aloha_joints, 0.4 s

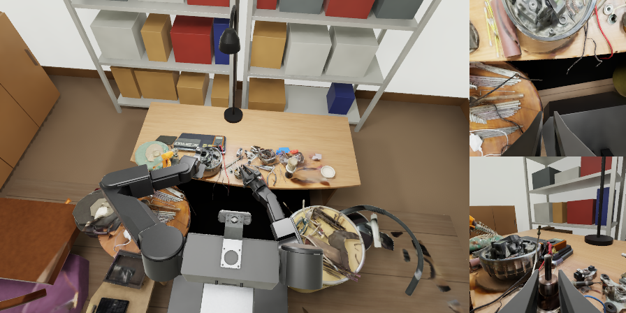R joints -22 6 24 -60 -12 25 -22, 545 -9 90, 73 66 19, 68 -74 -5, 19. L joints 66 -45 -84 108 78 53 -67, 446 209 152, 23 -4 -97, -17 -99 0, 12. Camera -190 -6 1283, 56 3 -83, 9 -100 2
[1.155, -0.782, -1.469, 1.891, 1.355, 0.933, -1.176, 0.12, -0.390, 0.101, 0.415, -1.044, -0.210, 0.433, -0.387, 0.19]

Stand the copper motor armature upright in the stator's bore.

[1.155, -0.782, -1.469, 1.891, 1.355, 0.933, -1.176, 0.11, -0.402, 0.100, 0.430, -1.017, -0.188, 0.430, -0.409, 0.00]
